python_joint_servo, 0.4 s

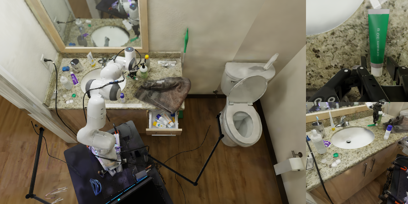R joints -41 36 -3 -93 0 127 103, 469 496 43, 0 -4 -100, 85 53 -2, 38. Camera 160 -505 1518, 21 41 -89, 89 -45 0
arm.servo_j([-0.712, 0.623, -0.046, -1.625, -0.001, 2.212, 1.802])
arm.gripper.move(0.038)

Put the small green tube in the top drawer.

arm.servo_j([-0.722, 0.670, -0.039, -1.637, 0.008, 2.299, 1.773])
